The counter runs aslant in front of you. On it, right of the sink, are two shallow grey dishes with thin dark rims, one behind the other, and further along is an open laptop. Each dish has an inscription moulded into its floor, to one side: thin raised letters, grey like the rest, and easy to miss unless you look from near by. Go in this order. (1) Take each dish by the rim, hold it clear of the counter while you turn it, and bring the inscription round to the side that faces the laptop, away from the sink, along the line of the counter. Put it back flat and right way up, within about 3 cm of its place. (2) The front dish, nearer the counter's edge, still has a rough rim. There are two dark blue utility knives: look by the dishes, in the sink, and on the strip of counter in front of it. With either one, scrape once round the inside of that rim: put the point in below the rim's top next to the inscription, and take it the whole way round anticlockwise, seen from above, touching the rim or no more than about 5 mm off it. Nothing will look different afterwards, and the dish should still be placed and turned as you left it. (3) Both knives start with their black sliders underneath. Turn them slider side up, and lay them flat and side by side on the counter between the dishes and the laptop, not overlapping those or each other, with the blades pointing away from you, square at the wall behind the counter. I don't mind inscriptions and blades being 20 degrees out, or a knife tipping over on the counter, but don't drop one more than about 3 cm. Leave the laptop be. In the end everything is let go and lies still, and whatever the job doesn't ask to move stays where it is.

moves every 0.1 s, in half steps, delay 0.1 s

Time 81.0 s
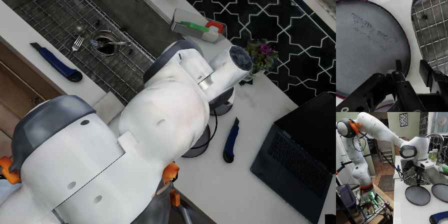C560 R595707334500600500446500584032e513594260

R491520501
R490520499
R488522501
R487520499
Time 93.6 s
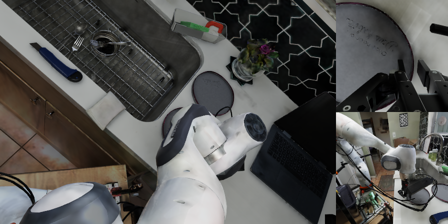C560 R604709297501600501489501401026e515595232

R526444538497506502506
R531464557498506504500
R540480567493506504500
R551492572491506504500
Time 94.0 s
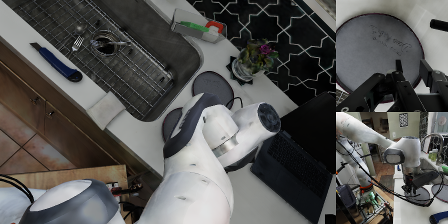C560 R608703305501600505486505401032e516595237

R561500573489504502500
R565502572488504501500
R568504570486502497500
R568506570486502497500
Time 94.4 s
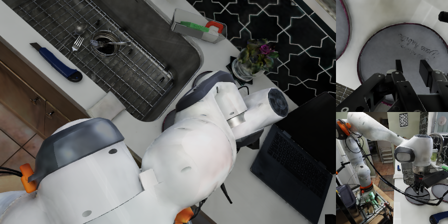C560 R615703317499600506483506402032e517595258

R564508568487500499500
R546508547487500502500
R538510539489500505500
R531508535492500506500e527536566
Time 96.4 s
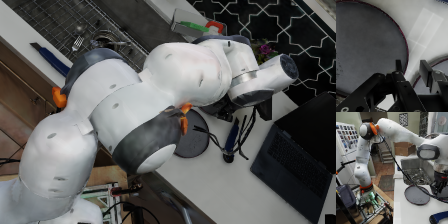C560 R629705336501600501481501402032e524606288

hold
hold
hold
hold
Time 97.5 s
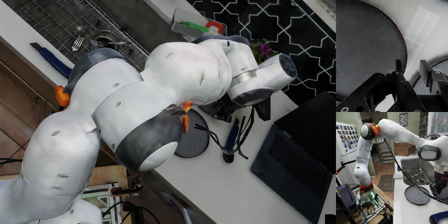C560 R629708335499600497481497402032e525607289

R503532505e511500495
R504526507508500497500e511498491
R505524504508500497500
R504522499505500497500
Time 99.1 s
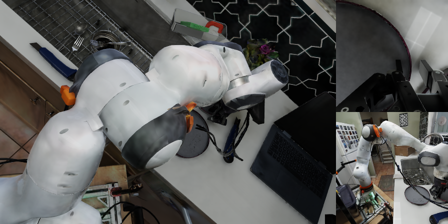C560 R630715336500600499480499402032e527609290

R494498502
R494498502
R494498502
R496498501498500501468
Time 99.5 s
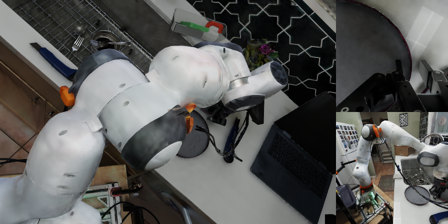C560 R630715336500600500481500402032e527608290

R498498501498500501468
R502498499498500501472
R502500496498500501482
R502500496498500501491
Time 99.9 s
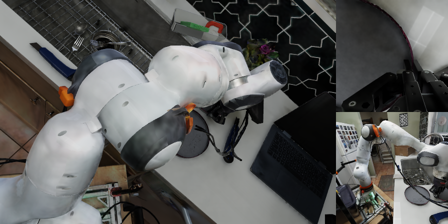C560 R629715336500600500481500402003e526608290

R502500496
R502500496
R502500496
R502500496
R502500496
R502500496
R502500496
R502478496
R502456496
R491454504499516498497
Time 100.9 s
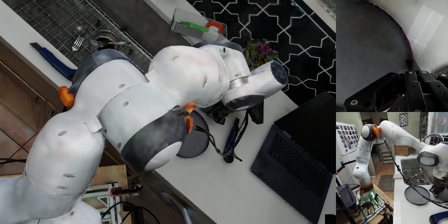C560 R629714336499600500481500402003e526608289

R478454510501532497497
R465466516499546498497
R456478520499554498497
R453488519498558497497
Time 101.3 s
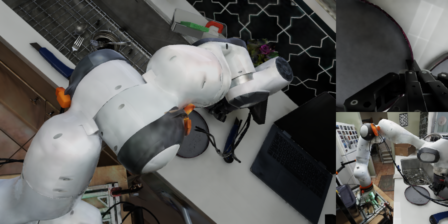C560 R627709337499600500464500407003e524607288

R453492519498558497497
R454492521499558496497
R458492523499558496497e477480477
R462492526501560494497
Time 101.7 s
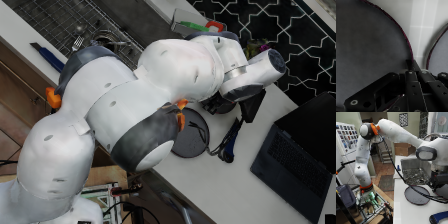C560 R621710341498600499439498421003e521606288

R467490529501560494497
R468490536503558493497
R471490539503558493497
R475492541503558493497
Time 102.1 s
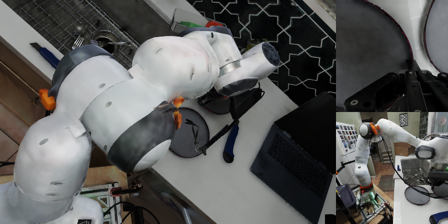C560 R616709345497600499419497442003e519605288

R477492542503560493497
R483494543503560493497
R488494547503560493497
R493496550503560493497
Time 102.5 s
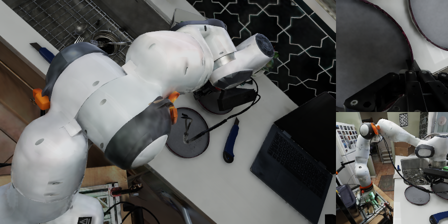C560 R612709349497600499406497467003e517605289

R499496553501560494497
R508498555500562493497
R512498557498562494497
R515498555498560494497
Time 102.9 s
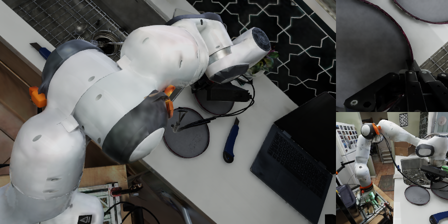C560 R610709355497600501400497495003e516606292

R516498557497560495497
R519498554497560495497
R522496555496560493497e504536545
R527496554496560493497
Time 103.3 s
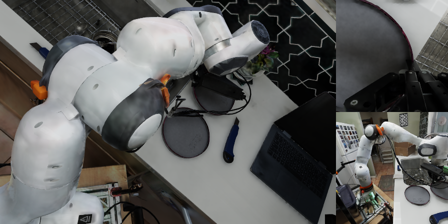C560 R611709361497600501403497524003e516610297

R527496554497560495497
R531498554498560497497
R534500552498560497497
R541504550497560495497
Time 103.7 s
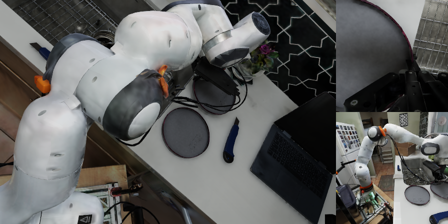C560 R613708367498600501414498550003e517614301

R540508545497558495497
R534508537497544495497
R526514528497528495497
R519516521497516495497
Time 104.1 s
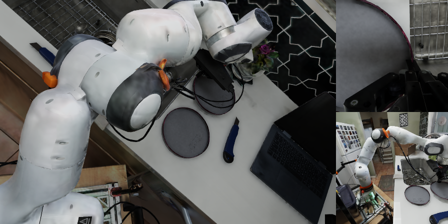C560 R617710371498600501427498568003e519618305

R514514517498510497497
R512514514498508497497
R512514514499506496497
R509514513499506496497
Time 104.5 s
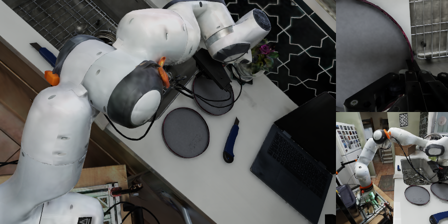C560 R617712371498600500428499569003e520620307

R510512515499506496497
R510512515499506496497
R510510515501506494497
R510506515501506494497
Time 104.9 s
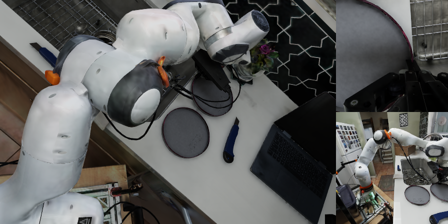C560 R617714371498600499428499570003e520621308

R511504517501506494497
R511502517501504494497
R511502517501504494497
R511502517501504494497
R512502514501504494497
R511502512
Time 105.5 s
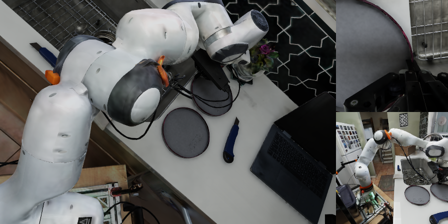C560 R617714372499600499429500571003e520622308

R507502507
R503502505
hold
hold
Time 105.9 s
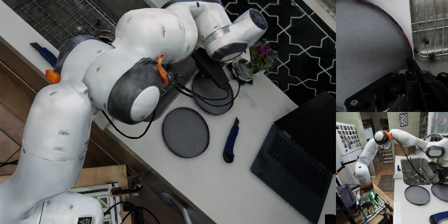C560 R619714373500600499430501571003e520622309

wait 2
R499502498
R499506498
R499506498501500502523
R499506498501500502523
R499506498501500502521
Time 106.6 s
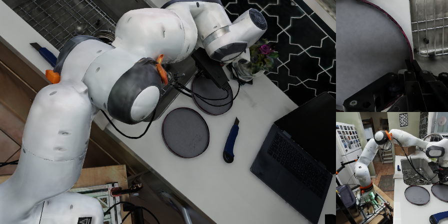C560 R619714374500600500430501571015e520622309

R499506498501500502511
R499506498
R499506498
R499504498
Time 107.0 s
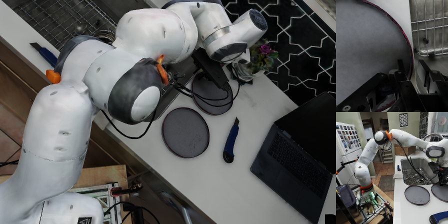C560 R619715373500600500430500572026e520622309

R499502498
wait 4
R499472498
R499444498
R503424491500504500500
R503412479498510501500
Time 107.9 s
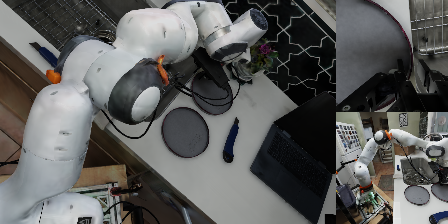C560 R620712375501600501430500571026e520622308

R509426453497528502530
R515444432495542503530
R519462417493550504526
R518476411493554504517
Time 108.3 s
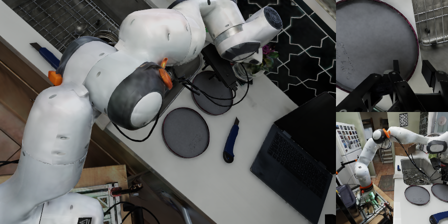C560 R625703369502600503442499582048e521620306

R515482408494556506508
R514482409496558508500
R513480412497558507500
R512478417500560507500e504474471
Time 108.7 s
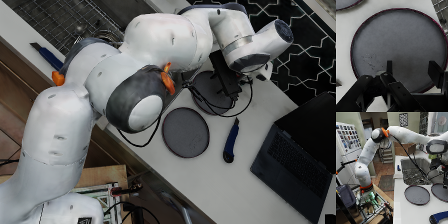C560 R631702356503600500467501594056e522618304

R512478420500560507500e506474469
R512478420500560507500
R514476416500558507500
R514476416499558506500
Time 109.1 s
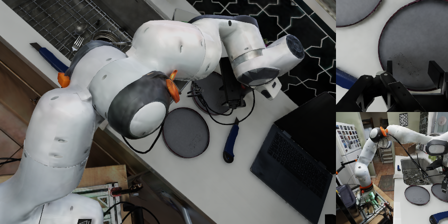C560 R637701345503600500496500600056e524617302

R512478417500558507500
R512478420500558507500
R511480423502558506500
R514480423502560506500
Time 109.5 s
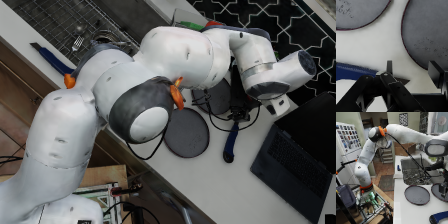C560 R643699333503600499524500597056e526616301

R503484447502590506500
R493488471503618508500
R486492490502640506500e494512516
R486494497497648507500e491518523
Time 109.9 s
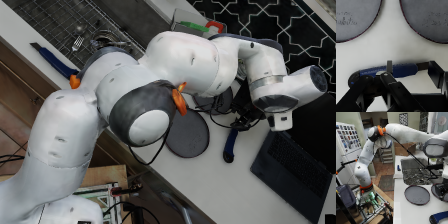C560 R645698327502600502569497572056e527617300

R484494501496654505500
R486492500496656505500
R496496483503624505500
R508502466511592502500
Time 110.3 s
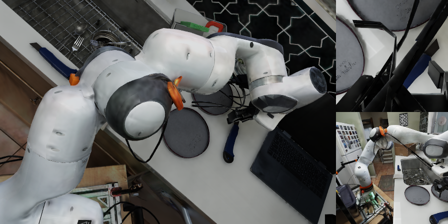C560 R645699327502600503600498506056e526619303

R504502466509554503500
R505504461513542501500
R508502466516536499500
R509502467515534497500e495480482
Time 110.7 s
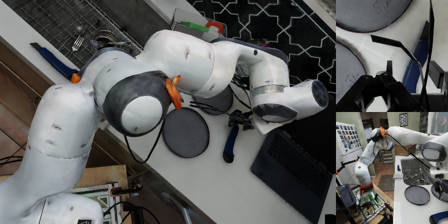C560 R647701321503600508598499481056e527620304

R503500476512524499500
R501496483512520499500
R497492492514518500500
R497492492516518499500
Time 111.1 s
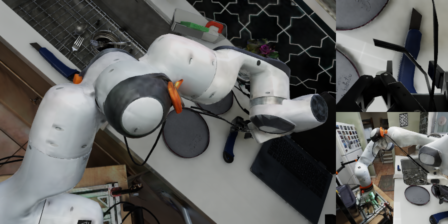C560 R650703317506599511595498470056e527619303

R497490492516518499500
R496490491514516500500
R494490492514516500500
R494488494513514501500
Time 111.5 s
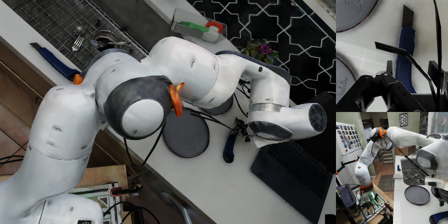C560 R651704315508599514593498464056e527619302

R492486498511510502500
R489484502508506502500
R489482505508504502500
R488482508508504502500
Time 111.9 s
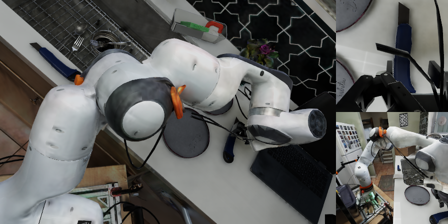C560 R652704313509598516592498461056e528618302

R488482508508504502500
R489484505506504501500
R489490505
R491494504
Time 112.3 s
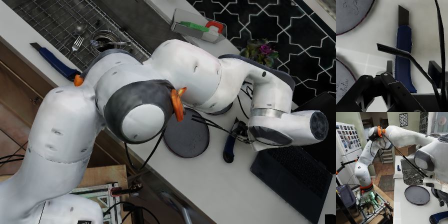C560 R651702314508598519591500459056e527617300

R494500502
hold
R501504494
R503502493
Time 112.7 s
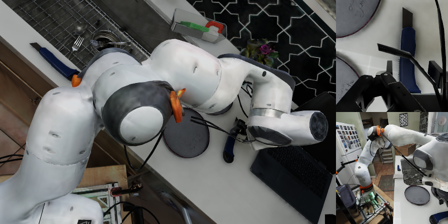C560 R650702315508598520591501459056e526616300

R503500493
R504500495
R504502495
R503502498
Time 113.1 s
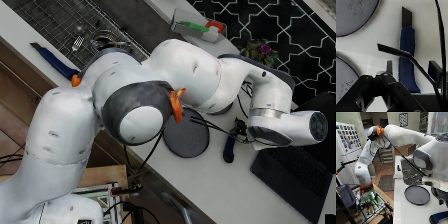C560 R650702315508598520591500459056e526616300

hold
hold
hold
hold
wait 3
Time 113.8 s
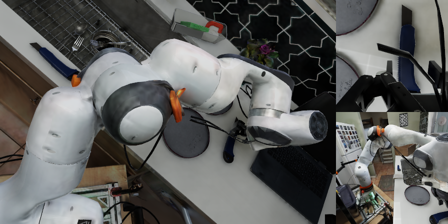C560 R650702314508598519591500459056e526616300

hold
hold
hold
hold
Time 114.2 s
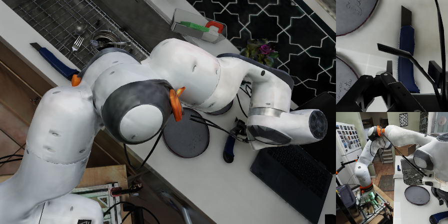C560 R650702315509598518591500459056e526617300

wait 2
R504520507501500502492
R507536514501500502492
R509548521503500501495
R512542521
R511538519
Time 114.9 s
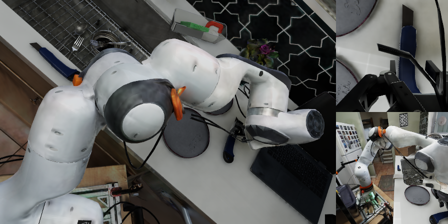C560 R650707315508598517591500459048e527618301

R510534515
R509530513
R508528512
R507526510
